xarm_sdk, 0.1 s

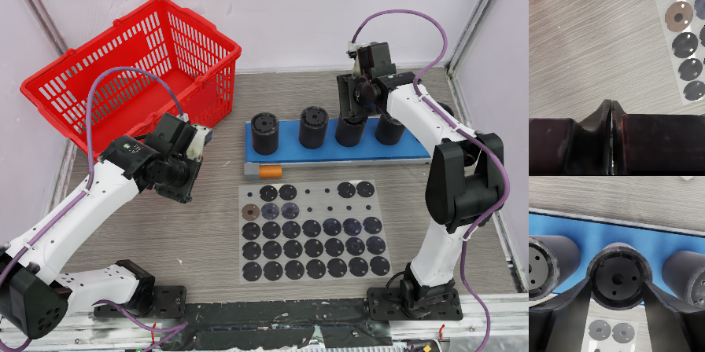R 444 -196 148, 62 11 -78, 17 -98 0, 53. L 196 195 170, 38 -14 -91, -35 -94 0, 0. Camera -201 4 945, 50 3 -87, 1 -100 -2
right.set_servo_cartesian([444.3, -196.4, 148.4, 180.0, -38.8, 10.0])
right.set_gripper_position(511)
left.set_servo_cartesian([196.5, 195.2, 170.0, 180.0, -24.2, -20.5])
left.set_gripper_position(0)

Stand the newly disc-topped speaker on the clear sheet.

right.set_servo_cartesian([443.7, -196.8, 149.3, 179.7, -38.4, 10.3])
right.set_gripper_position(501)
